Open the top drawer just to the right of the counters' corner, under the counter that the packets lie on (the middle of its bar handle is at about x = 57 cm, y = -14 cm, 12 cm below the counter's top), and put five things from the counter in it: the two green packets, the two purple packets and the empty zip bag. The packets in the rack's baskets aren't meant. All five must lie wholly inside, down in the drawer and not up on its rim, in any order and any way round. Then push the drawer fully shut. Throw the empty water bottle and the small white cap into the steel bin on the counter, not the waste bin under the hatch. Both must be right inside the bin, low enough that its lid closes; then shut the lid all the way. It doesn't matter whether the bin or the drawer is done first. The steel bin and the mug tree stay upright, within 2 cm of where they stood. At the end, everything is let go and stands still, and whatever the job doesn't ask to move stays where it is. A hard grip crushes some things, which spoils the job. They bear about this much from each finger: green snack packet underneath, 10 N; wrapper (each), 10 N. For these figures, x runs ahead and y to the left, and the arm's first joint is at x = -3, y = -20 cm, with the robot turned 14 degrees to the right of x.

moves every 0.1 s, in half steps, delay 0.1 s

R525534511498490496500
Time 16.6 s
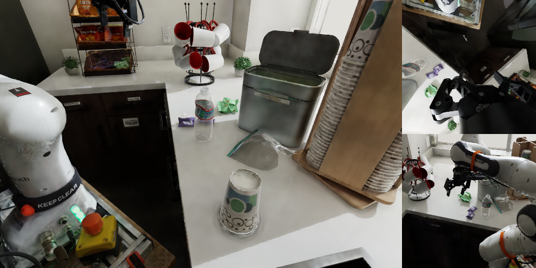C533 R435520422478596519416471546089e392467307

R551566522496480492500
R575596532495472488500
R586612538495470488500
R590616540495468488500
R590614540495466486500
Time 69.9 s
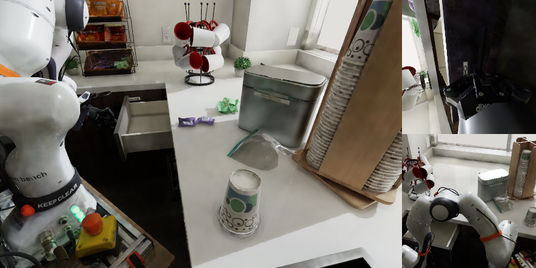C533 R393632471579558517444581485014e394499408

R419502480506506498490
R415502480506506498490
R411502478504508498490
R423502480504508498490
R427502482506508498490
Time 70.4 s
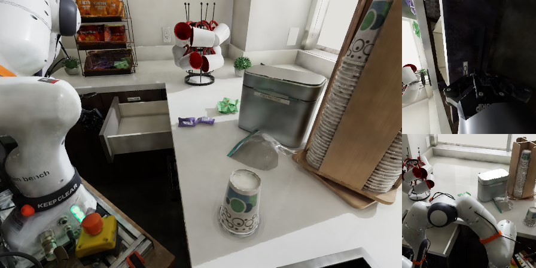C533 R379632468579558518444581485014e388501408

R437502483506508498490
R445502485506508498490
R453502488506508498490
R459502488506508498490
R465502488506508498490
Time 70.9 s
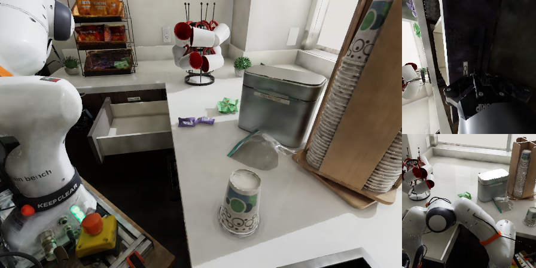C533 R369632466579558518444581485014e383504408

R468502490506508498490
R470502491506508498490
R470502491506508498490
R470502491506506498490
R474502491506506498490
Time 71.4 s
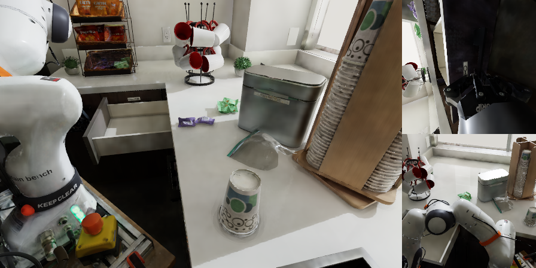C533 R366631466580558517444581485014e381505408

R478502493506506500490
R484502493506506500490
R486502493506506500490
R486502493506506500490
R486502493506506500490
R488502493506506500490
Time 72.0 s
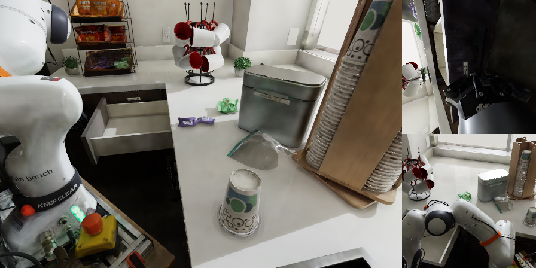C533 R365631465580558518444582485014e380506407

R490502496504506500490
R496502496
hold
R504502498
R506502498
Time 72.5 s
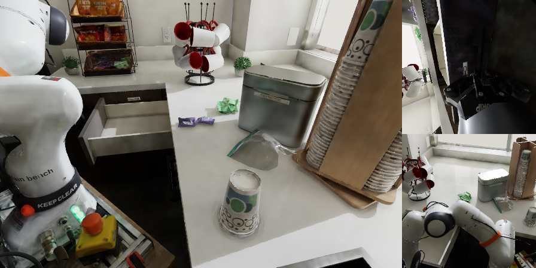C533 R363631465580558517444582488014e379506407

R506502498
R506502498
R506502498
R506502498
R506502498500500498526
R506502498500500498526
R506502498500500498526
R506496508500498498515
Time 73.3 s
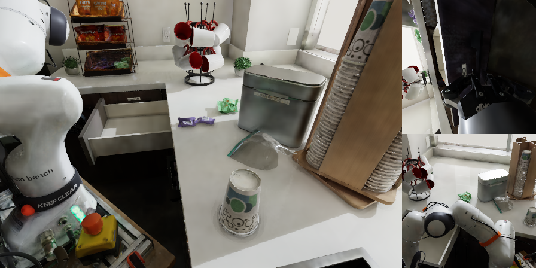C533 R363633463580558515443581489034e378507408

R505488514502496498506
R503486516
R503486514
R503488514
R503488512
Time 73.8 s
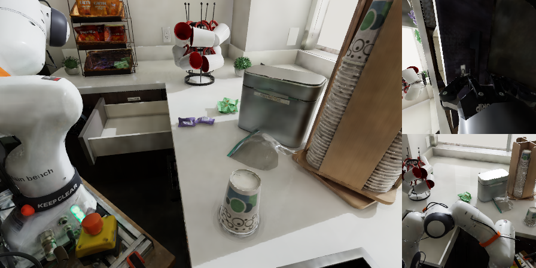C533 R363633464580558515443582489040e378507408

R504492510
R502494504
hold
hold
hold
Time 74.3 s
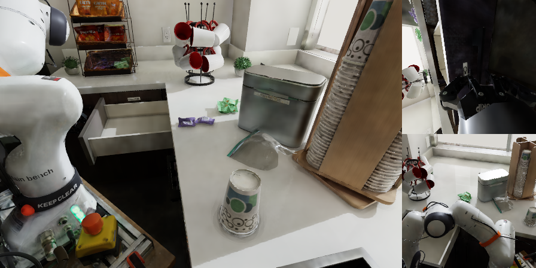C533 R363632465580557517444582489040e378506407

R468466490
R437432485
R433390483508510506500
R437362479515522515500
R465346482521532521500
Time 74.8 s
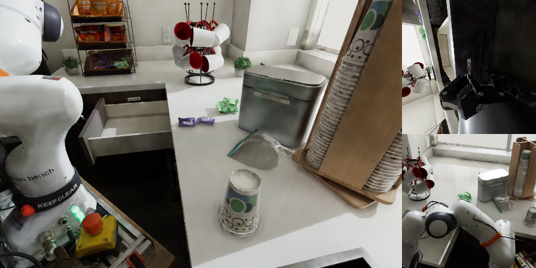C533 R355620464580557519443582492040e378500403

R493340486525536523500
R539356480525538523500
R575376472525538523500
R606412467527540525500
R616440466531540529500
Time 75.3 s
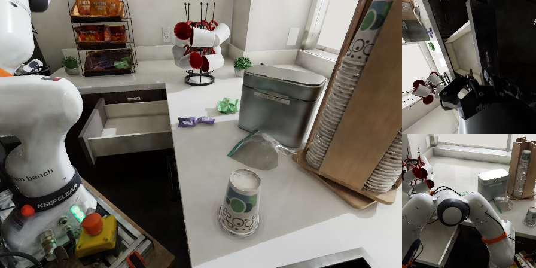C533 R364592464576563512436574520040e386481389

R622452470534540534500
R634460464535540532500
R644478461535538530500
R648490459533536528500
R648496459531534528500
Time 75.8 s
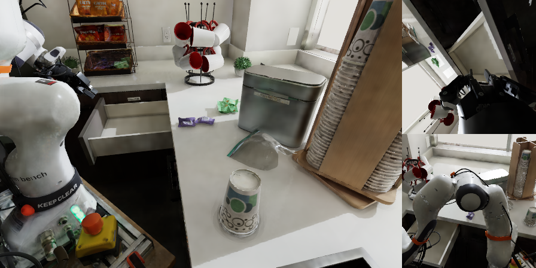C533 R388585462569572510433558546040e397468375

R646498461531534528500
R644496465531534528500
R642494467531534526500
R640494471531534526500
R637494475533534526500
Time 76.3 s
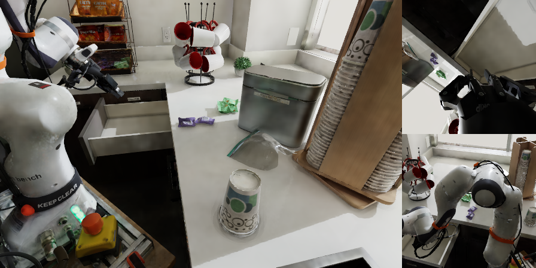C533 R418585457561579510437540567040e404462359

R639494479533532524500
R641494483533532522500
R643494485533532522500
R643494489533532522500
R645494491533530520500
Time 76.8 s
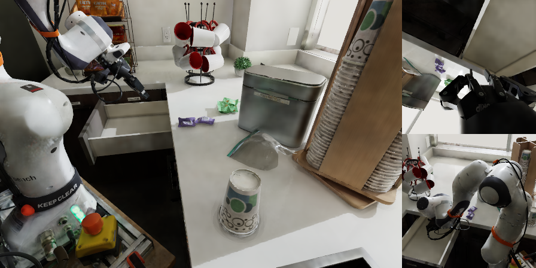C533 R447584453552585513449518584040e408460349

R647494493531530520500
R647496493531532520500
R648496495531532520500
R650498497529530519500
R652502501529528519500
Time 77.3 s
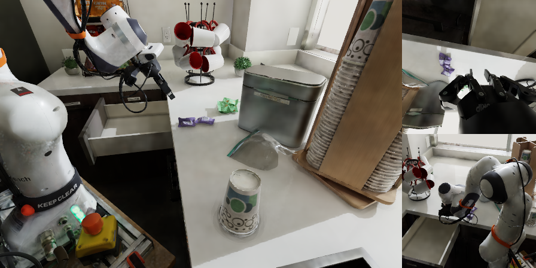C533 R478581448544587521468494594040e414460348

R656504505529530519500
R662506510529530521500
R664506512529532521500
R668506514531532522500
R657508516531534520500
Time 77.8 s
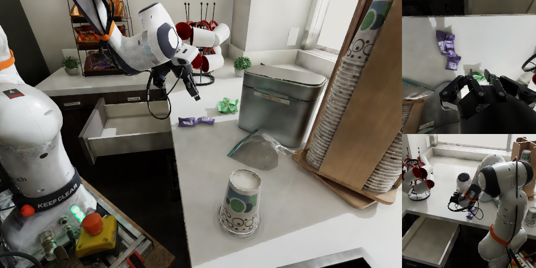C533 R503580445538588528487475596040e421461352

R615510518521524513500
R611512517523526515500
R601510521518518511500
R605508519516514509500
R595508517510510504500
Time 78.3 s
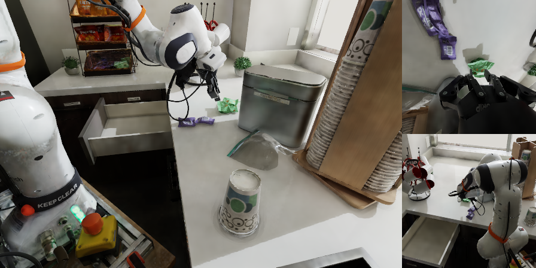C533 R522579444535587534504462592040e427464358

R579512518506506504500
R557514519504504506500
R541514522504504506500
R527512521504502506500
R517512519504502506500
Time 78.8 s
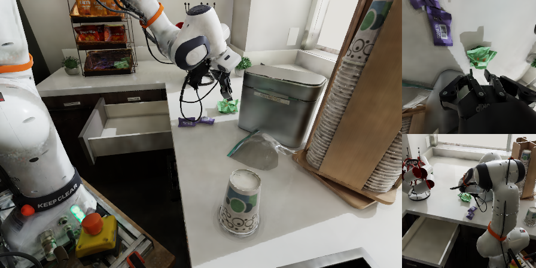C533 R531579444536586535506460592040e432466361

R513512519502502506500
R511512517502502506500
R511512517502502506500
R511512517502502506500
R511510515
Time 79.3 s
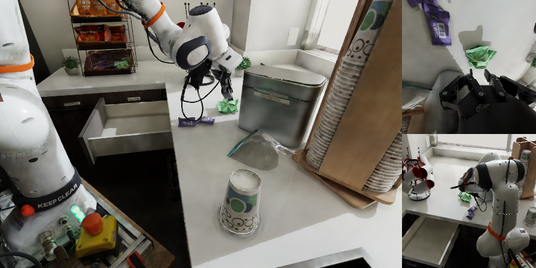C533 R532580445535587536507460591040e433466361

R510508508
R506504504
hold
hold
R496498498
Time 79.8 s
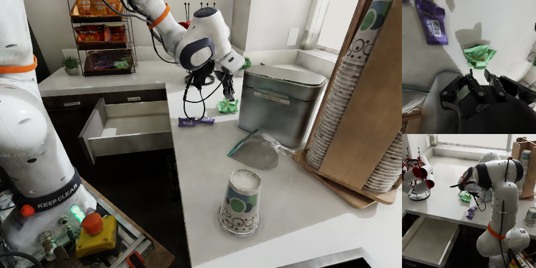C533 R533581446534587536508459591040e435467363

R496498498
R496498498
R496498498
R496498498
R496498498
R496498498
R496498498
R496498498
R496498498
R496498498
R496498498
R496498498
R496498498
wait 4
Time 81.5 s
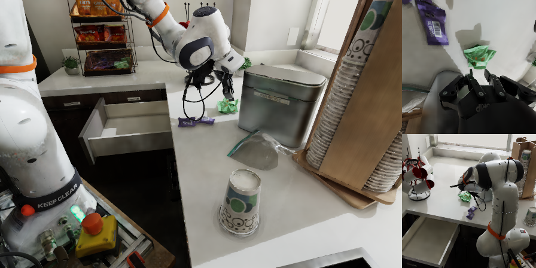C533 R533580446534587536508459591040e435467363

hold
R497526512500500500540
R497546522500500500540
R499560528500500498540
R504564532502500498530
R511556531502502496520
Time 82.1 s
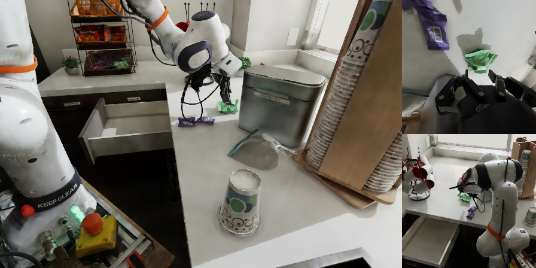C533 R530586448532588535507461592073e436468364

R517546529502502496511
R525536527
R529528525504504496500
R529526525504504496500
R529526525504504496500
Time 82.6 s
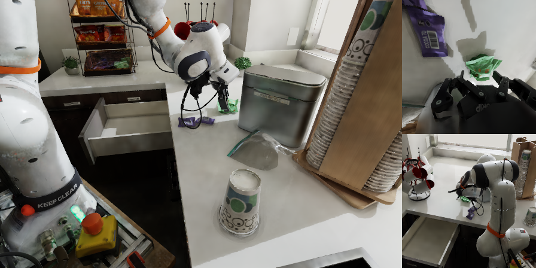C533 R530592450532588535506461592084e439471368

R527526525504504496500
R527526525504504496500
R525522525504504496500
R523516523504504496500
R521512521504504496500
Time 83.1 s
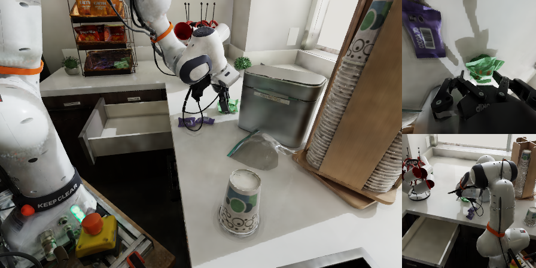C533 R531595451532588535506461592084e441473370

R521508519504504496500
R521508517504504498500
R521508515504504498500
R517508513
R514508511
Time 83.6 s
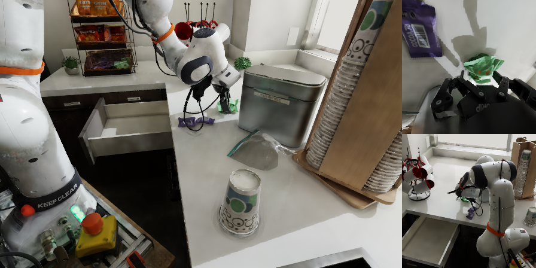C533 R533595452533587535507460592084e442474371

R508504506
hold
hold
R496496498
R496496496
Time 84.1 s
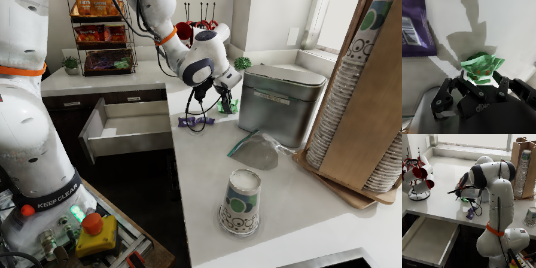C533 R534596454534587536507460591084e443475372

R496498496
R496498496
R496498496
R496498496
R498498496
R498498494
R496498496
R496498496
R496498498
R496498496
R496498496
R496498498
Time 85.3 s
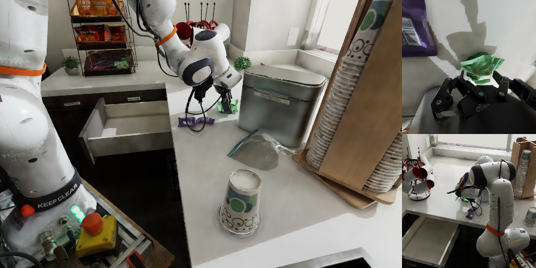C533 R534596453534587536507460591084e443475372

R498500498
hold
hold
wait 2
R500500500500500500489
R500500500500500500489
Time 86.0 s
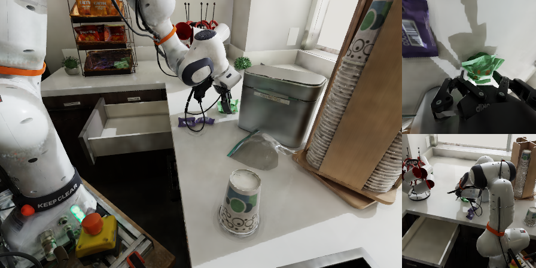C533 R533596453534587536507460591082e443475372

R500500500500500500491
hold
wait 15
R500482500
R500462500
R500428500
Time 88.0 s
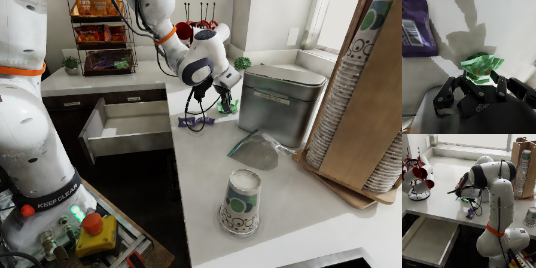C533 R534595453534587536507459591073e442474371

R498400500
R498418498
R496444498
R498478498
R498500496
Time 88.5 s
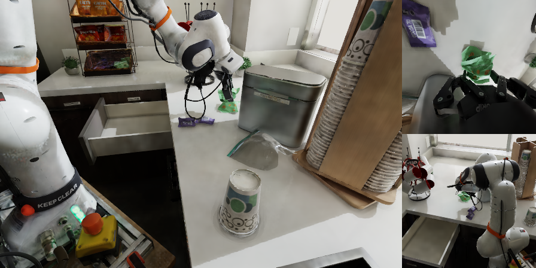C533 R533581454534586538507458590073e437470367

R500508496
R500508498
R502504500
hold
R504502502
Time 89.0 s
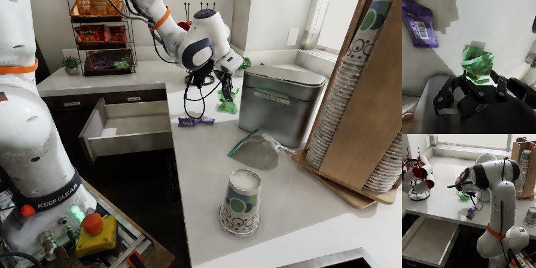C533 R533582453534587536507460591073e436469367

R504500502
R504500502
R504500504
R504500504
R504500504
R504500504
R504500504
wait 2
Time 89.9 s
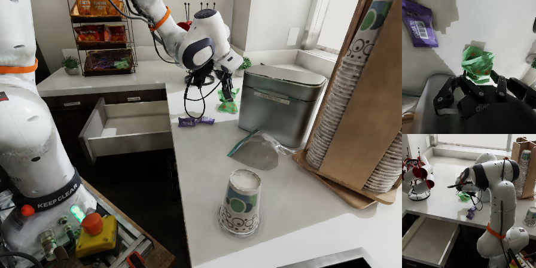C533 R533582453534587536507460591073e436469367

hold
hold
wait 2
R472488503498494498500
R444478507494490498500
R418466508492486498500
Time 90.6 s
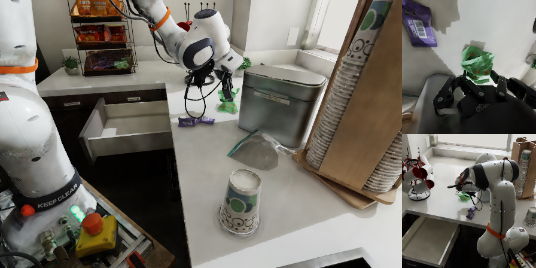C533 R532582455534587535505461592073e435469367

R420466502494488498500
R410462494494488498500
R406464488494488498500
R397464487492486498500
R411470486494488500500
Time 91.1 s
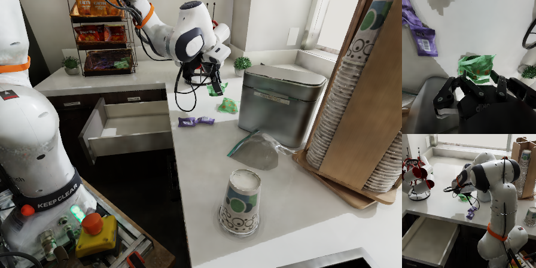C533 R519577459533588534496465594073e429466364

R408472488494488500500
R406474488492486500500
R398474491492486498500
R412478490494488498500
R406480492494488498500
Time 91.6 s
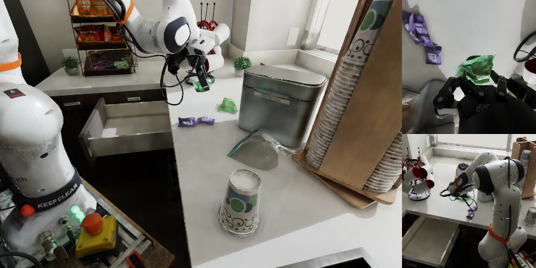C533 R504573461531590532488470595073e423463358

R402482491492486498500
R392482495492484498500
R408484494494486500500
R406486494494486500500
R404490493494486498500
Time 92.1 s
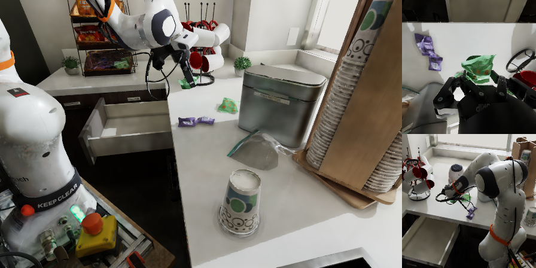C533 R489571462529591530480475595073e418461353

R394492497492484498500
R410492494494486498500
R408496494494486498500
R408500494492484496500
R398506495490482496500
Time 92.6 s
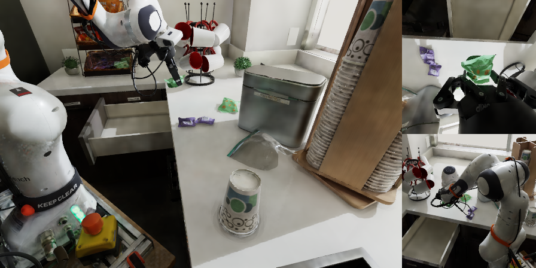C533 R474571464528592528471481594073e414460351

R414504494492486498500
R416514494492484498500
R416524494490480496500
R410534496488478495500
R424530494490482496500
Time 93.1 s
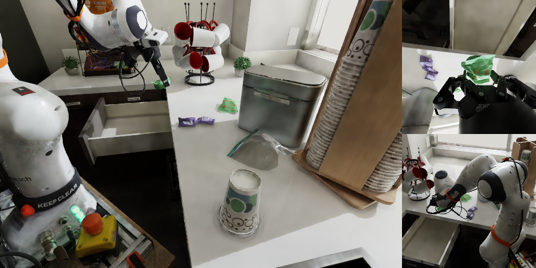C533 R457575466527593525459488590073e412460351

R434546497490482498500
R444564497490482498500
R446582499490480498500
R454570502492484498500
R464578504494484500500
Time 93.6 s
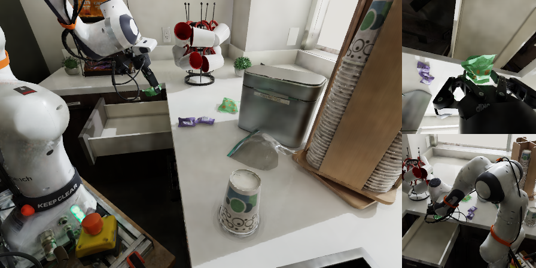C533 R449585465528594520450497587073e413461356

R476582507496482500500
R482594507496482500500
R484580507498484502500
R490582510496484502500
R493584512496484502500
